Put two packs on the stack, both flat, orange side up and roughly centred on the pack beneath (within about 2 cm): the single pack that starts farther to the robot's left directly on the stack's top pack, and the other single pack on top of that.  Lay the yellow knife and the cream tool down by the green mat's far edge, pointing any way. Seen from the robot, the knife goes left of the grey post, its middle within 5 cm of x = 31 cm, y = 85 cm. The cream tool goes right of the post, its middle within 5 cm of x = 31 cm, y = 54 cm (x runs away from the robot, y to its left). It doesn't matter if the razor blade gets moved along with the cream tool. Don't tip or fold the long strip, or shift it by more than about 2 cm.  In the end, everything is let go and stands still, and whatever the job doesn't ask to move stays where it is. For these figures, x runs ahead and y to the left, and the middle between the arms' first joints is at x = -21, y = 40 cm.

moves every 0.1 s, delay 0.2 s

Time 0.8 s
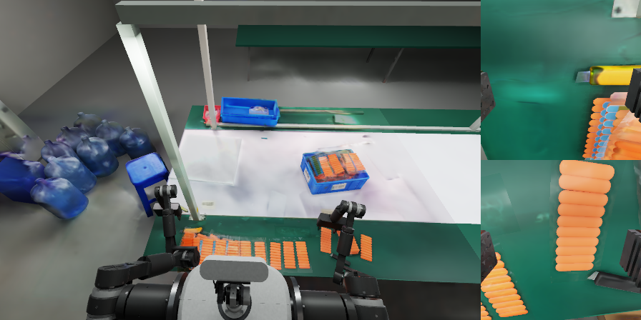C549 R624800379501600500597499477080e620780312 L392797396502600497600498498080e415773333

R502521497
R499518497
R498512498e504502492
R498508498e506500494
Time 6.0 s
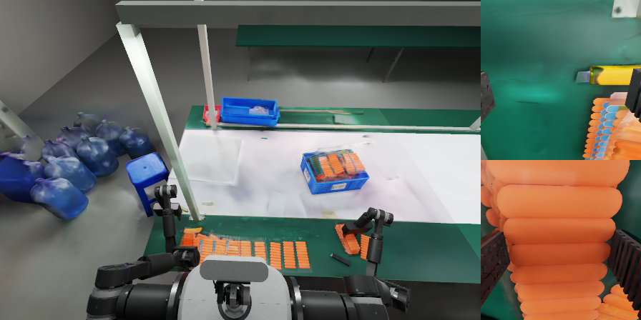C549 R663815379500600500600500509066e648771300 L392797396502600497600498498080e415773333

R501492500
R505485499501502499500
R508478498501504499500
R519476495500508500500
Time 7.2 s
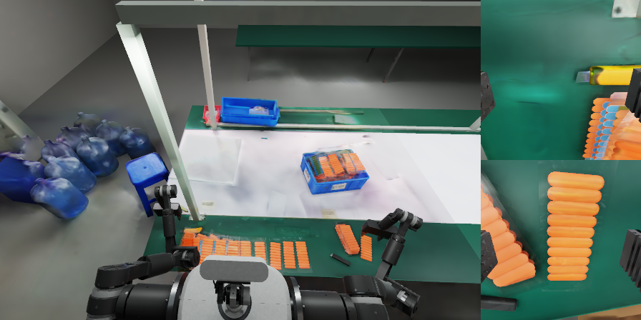C549 R686803371500600500595500468080e655767300 L392797396502600497600498498080e415773333

R500516499
R500511499
R499507499
R500503500
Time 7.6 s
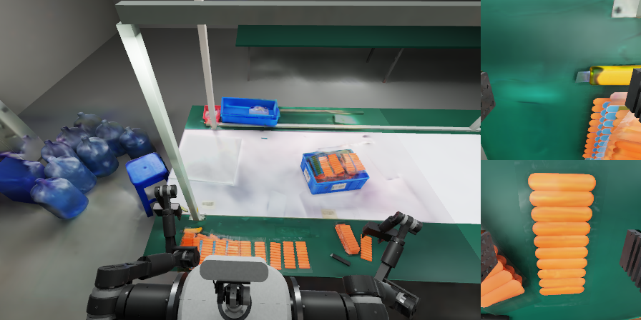C549 R688809371500600500593500464080e654768299 L392797396502600497600498498080e415773333

hold
hold
hold
hold
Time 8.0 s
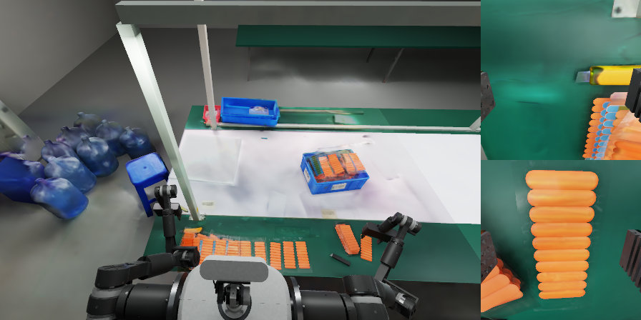C549 R688810371500600500593500464080e653769298 L392797396502600497600498498080e415773333

R500504500
R500507500
R500516499
R501523499
R500523498
R500520498
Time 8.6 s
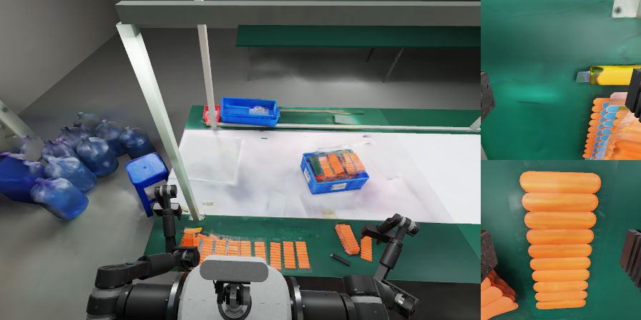C549 R689815371501600501593500464080e653769297 L392797396502600497600498498080e415773333

R500514499
R499510499
R499506500
R499503500
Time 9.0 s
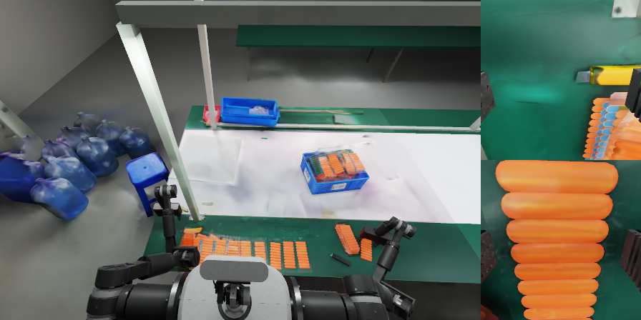C549 R689822370500600500593500464080e651771296 L392797396502600497600498498080e415773333

R500501500500501500460
R500500500500501500460
R500500500500500500460
R500501500500500500460
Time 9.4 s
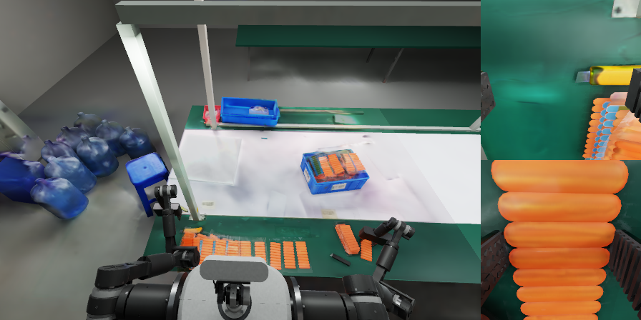C549 R688823370500600500593500464063e650772296 L392797396502600497600498498080e415773333

R500500500500500500460
hold
R501496500
R501492500
R501484500
R502476501
